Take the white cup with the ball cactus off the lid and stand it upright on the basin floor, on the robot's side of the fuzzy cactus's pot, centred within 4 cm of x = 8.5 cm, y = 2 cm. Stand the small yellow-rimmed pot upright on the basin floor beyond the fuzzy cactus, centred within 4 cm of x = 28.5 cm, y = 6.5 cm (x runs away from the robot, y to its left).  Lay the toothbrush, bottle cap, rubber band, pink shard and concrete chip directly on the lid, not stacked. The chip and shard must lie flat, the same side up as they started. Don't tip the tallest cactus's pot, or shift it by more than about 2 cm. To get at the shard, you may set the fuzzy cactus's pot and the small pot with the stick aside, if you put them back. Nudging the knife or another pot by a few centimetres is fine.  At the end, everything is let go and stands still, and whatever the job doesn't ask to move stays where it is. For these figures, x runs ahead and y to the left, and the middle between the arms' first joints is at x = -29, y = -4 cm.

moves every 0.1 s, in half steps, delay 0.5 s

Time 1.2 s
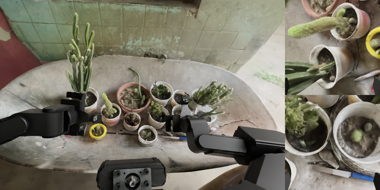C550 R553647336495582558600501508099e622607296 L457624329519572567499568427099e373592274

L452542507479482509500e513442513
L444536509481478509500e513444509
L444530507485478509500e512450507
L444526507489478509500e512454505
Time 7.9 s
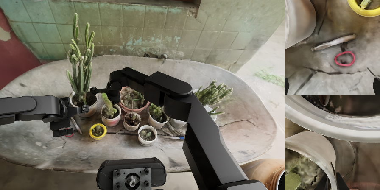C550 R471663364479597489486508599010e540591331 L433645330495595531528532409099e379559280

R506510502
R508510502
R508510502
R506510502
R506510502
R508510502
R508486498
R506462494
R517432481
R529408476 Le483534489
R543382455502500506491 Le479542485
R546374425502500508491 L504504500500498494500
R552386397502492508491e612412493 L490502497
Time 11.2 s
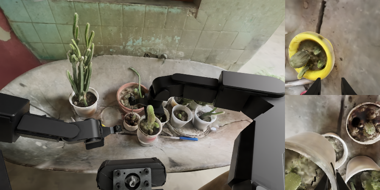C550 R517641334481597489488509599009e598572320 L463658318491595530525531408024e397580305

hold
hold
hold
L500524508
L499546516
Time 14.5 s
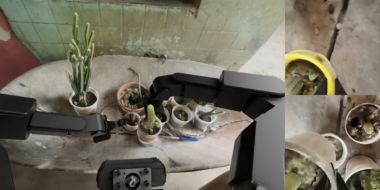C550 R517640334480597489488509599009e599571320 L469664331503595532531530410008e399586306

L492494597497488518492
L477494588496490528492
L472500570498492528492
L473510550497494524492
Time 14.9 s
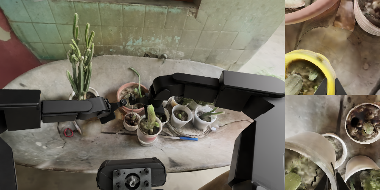C550 R517640334480597489488509599009e599571320 L473664353510592537546529416008e403586309

L478516529499496514492
L483514523500496506492
L487508513
L490504507
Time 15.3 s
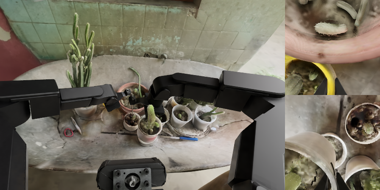C550 R517640334480597489488509599009e599571320 L473664367497594533546531417008e413585315

L496504502
L496504502
L496504502
L496504502
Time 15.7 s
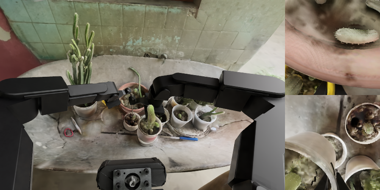C550 R517640334480597489488509599009e599571320 L471667372489594532545533417008e419585318

L496502502
hold
hold
L500498500500500500515
L500498500502500502515
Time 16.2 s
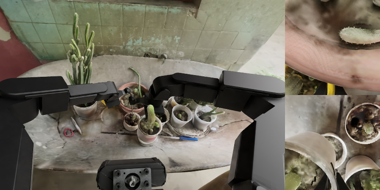C550 R517640334480597489488509599009e599571320 L470667373489594532545534417008e419585318

L500498500502500500513
hold
hold
hold
hold
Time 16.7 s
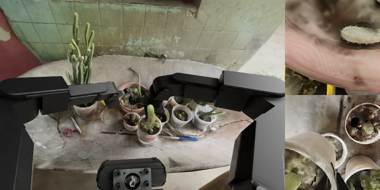C550 R517640334480597489488509599009e599571320 L470668373488594532545534417015e419585318

L502478492
L503456486
L520452475501502484500
L526460468502502466500
L533490452503506448500
L542514439502510436500
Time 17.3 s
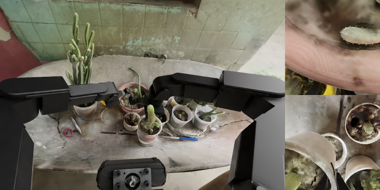C550 R517640334480597489488509599009e599571320 L470668372488594532545534417022e419585318

L528540430502512438494
L510542441506512441494
L494526466507506457493
L485516483506500474500
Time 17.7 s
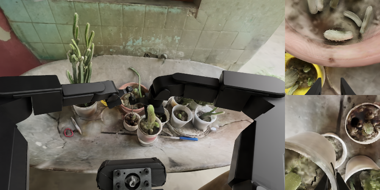C550 R517640334480597489488509599009e599571320 L476660368504594534547529416022e413584315

L494502496505500486500
L492498498
L492496502
L492496504
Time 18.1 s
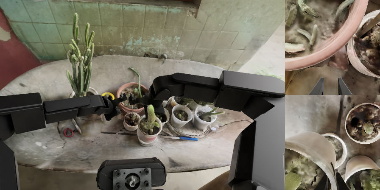C550 R517640334480597489488509599009e599571320 L483667356546581536547512412016e400594306

L492496504
L492496504
L492500502
L496502500
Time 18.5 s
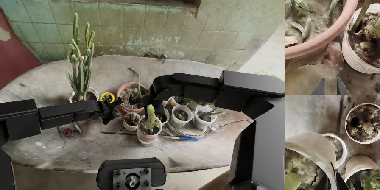C550 R517640334480597489488509599009e599571320 L483668355553576537547510412013e396598303

hold
hold
hold
hold
hold
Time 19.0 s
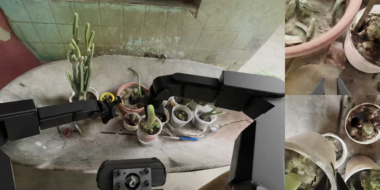C550 R517640334480597489488509599009e599571320 L482668355553576538548510413013e396598302

Le509474513
Le520448525
L496500500502504506500e530430534
L506492502
L512502493
L508504494
L498504498
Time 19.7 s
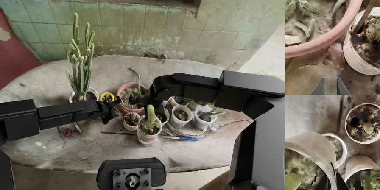C550 R517640334480597489488509599009e599571320 L481668355554575538549509413013e396596303

L496504498
L498496504
L502492506
L502496502
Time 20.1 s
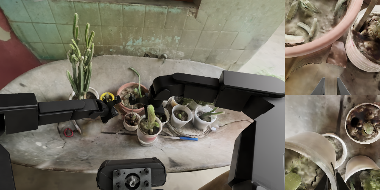C550 R517640334480597489488509599009e599571320 L481667356553575538547511412013e398590306

hold
hold
hold
hold
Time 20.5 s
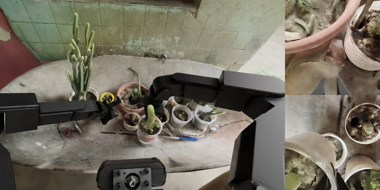C550 R517640334480597489488509599009e599571320 L481668355553576538547510413013e399589306

hold
hold
L521516511500500496500
L541532520501500490500
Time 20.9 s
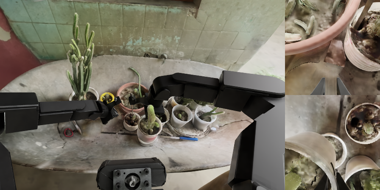C550 R517640334480597489488509599009e599571320 L481668355553576538547510413013e400589307

L552548527501498490500
L544558523500496492500
L519538521500496496500
L499522518
L491514513
L493518508
L496520504
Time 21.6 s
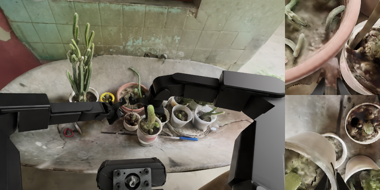C550 R517640334480597489488509599009e599571320 L490673357559572538547508412013e405593310

L496518502
L498514502
L496512502
L496510502
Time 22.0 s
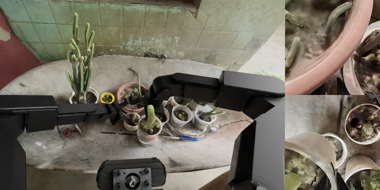C550 R517640334480597489488509599009e599571320 L492677360559571539548508413013e409596312

L496510502
L496510502
L498508502
L498508502
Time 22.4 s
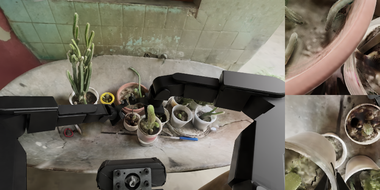C550 R517640334480597489488509599009e599571320 L492678360559571539548508413013e409597311

L498506500
L496506500
L496506498
L496504500
L488504495
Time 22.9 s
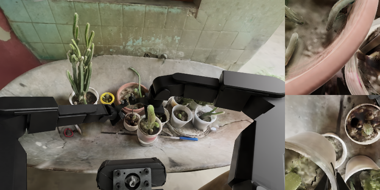C550 R517640334480597489488509599009e599571320 L492678360559570539548508413013e409598311

L479502489
L471502484
L467500478
L462500474
L466502472
L466502470
L466502468
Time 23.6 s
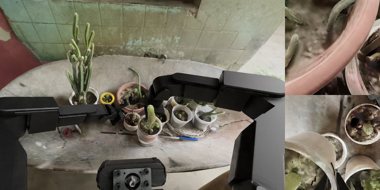C550 R517640334480597489488509599009e599571320 L491678360560570540548508413013e408598311

L466500468
L466500468
L468502468
L466500466
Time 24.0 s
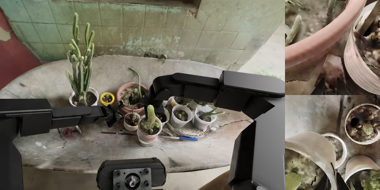C550 R517640334480597489488509599009e599571320 L487678358560570540548508413013e405597309

L478498475
L487498483
L493498490
L493500490
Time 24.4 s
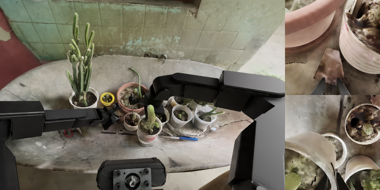C550 R517640334480597489488509599009e599571320 L482678353560570540548508413013e400596306

L495498490
L495498490
L496498492
L494500496
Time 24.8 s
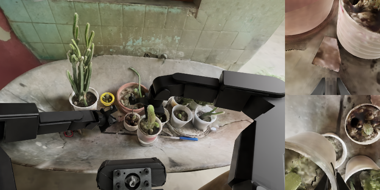C550 R517640334480597489488509599009e599571320 L480678351559570540549508413013e397596304

L494498500
L496500500
hold
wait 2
L502490506
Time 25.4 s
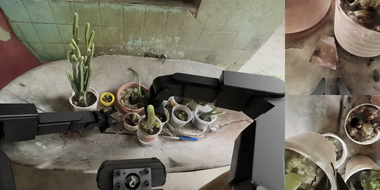C550 R517640334480597489488509599009e599571320 L479678350559570539548508413013e397596303

L509480511
L530484526500504502500
L553490541500508504500
L561494548500506504500
L561492542502506502500
L534498526
L515500521
L511504515
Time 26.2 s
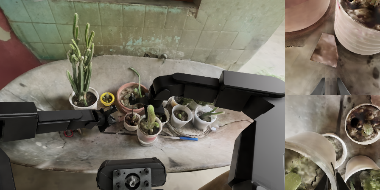C550 R517640334480597489488509599009e599571320 L479677349558572537548507412013e397595304

L511506513
L511506511
L510506507
L510506507
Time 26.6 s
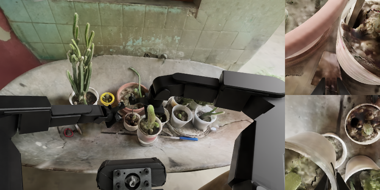C550 R517640334480597489488509599009e599571320 L486678355557575534543508410013e405595310

L512506507
L510506503
L508506502
L508506502
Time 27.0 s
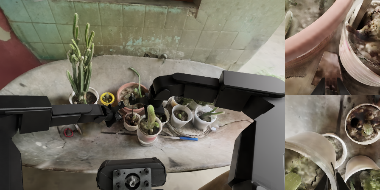C550 R517640334480597489488509599009e599571320 L486678356557574535544508410013e405595310

L508504502
L508504502
L508504500
L498504496
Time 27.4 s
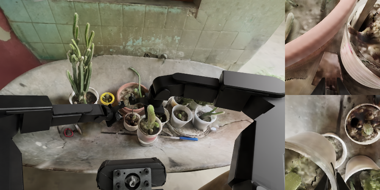C550 R517640334480597489488509599010e599571320 L487678357557574535544509411013e405595310

L487502491
L479502485
L475500480
L468502476
L470502472
L472502470
L472500470
L487498479
L495500486
L499500490e492506493
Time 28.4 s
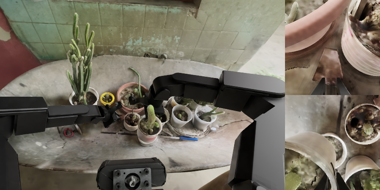C550 R517640334480597489488509599010e599571320 L483677355558573536544509411013e402594308

L500500492
L500500492
L500500492
L500500492
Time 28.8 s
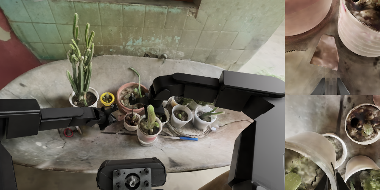C550 R517640334480597489488509599010e599571320 L479678352557574536544509411013e399594305

L500500494
hold
hold
hold
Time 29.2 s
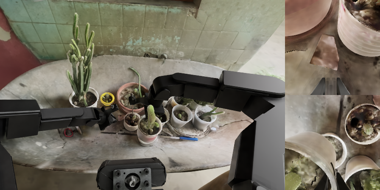C550 R517640334480597489488509599010e599571320 L479678352557574536544509411013e398594305

L500484502496504502500
L498468504494508506500
L497456516491522521524
L496448528490534533524
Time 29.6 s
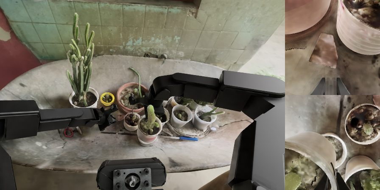C550 R517640334480597489488509599010e599571320 L479678351557574536544509411013e398594304

L499450550500526530524
L509458548503518522512
L503480524501510512506e521484515
L501488522e508498505
L505486524
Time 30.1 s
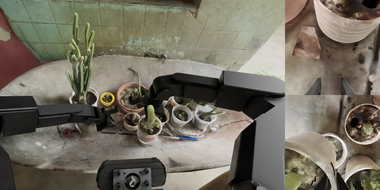C550 R517640334480597489488509599010e599571320 L477676346553583519531502405029e399590306

L507486520
L507488520
L507488520
L505490516
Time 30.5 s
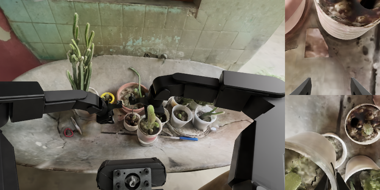C550 R517640334480597489488509599010e599571320 L476671349543590511518504402046e404582310

L507490510
L506492506
L506494504
L504494504
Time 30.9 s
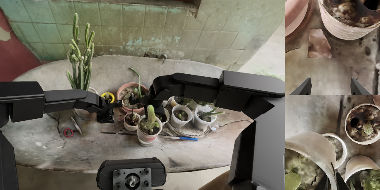C550 R517640334480597489488509599010e599571320 L476671350543590512519504402046e404582310

L502494504
L500496504
hold
hold
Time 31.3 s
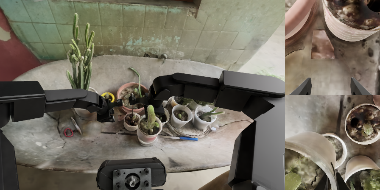C550 R517640334480597489488509599010e599571320 L477671351543590512519505402046e405582310

hold
L513508509502490496500
L527516516504482492500
L543530511501480488500
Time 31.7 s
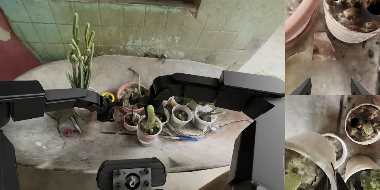C550 R517640334480597489488509599010e599571320 L477670352543589513519505402046e405582311

L546546505499480488500
L532546498498488492500
L516540495496496496500
L500524498
L496516496
L498512492
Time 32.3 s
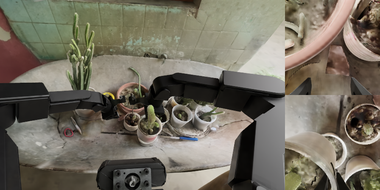C550 R517640334480597489488509599010e599571320 L482671358545586523532509406046e407585312

L500512492
L500512492
L500510492
L500506496
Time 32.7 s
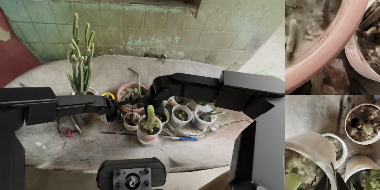C550 R517640334480597489488509599010e599571320 L485676358547585525535508407046e410590313

hold
hold
hold
L500504498
L500508496
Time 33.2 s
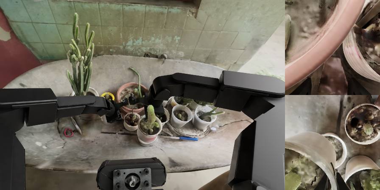C550 R517640334480597489488509599010e599571320 L485677358547585524535507407046e410591313

L500510496
L500510496
L498510498
L498510498
L496512496
L494516494
L492518493
